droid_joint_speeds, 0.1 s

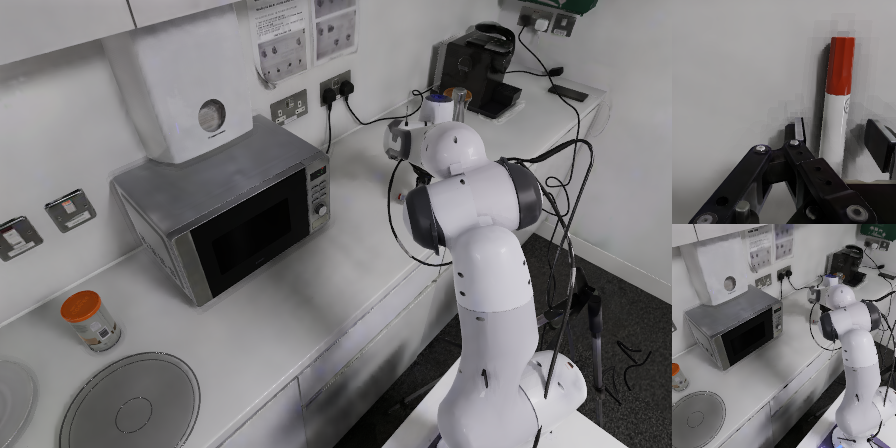R joints -21 33 -27 -90 17 119 -76, 507 -466 17, 0 0 -100, -40 92 0, 51. Camera -2 398 856, 51 -50 -70, -70 -71 -1

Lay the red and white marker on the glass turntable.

[0.00, 0.00, 0.00, 0.00, 0.00, 0.00, 0.00, 0.46]
